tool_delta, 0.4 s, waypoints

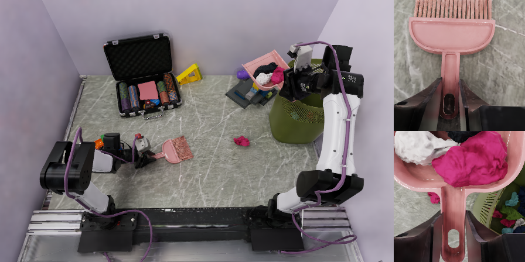R 309 601 532, -37 64 67, 86 -3 51, 26. L -162 924 436, 85 39 36, 39 0 -92, 21. Camera 947, 2 85 52, 100 -3 0

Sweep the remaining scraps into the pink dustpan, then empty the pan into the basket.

R503552489487498518474 L499507503499506501479
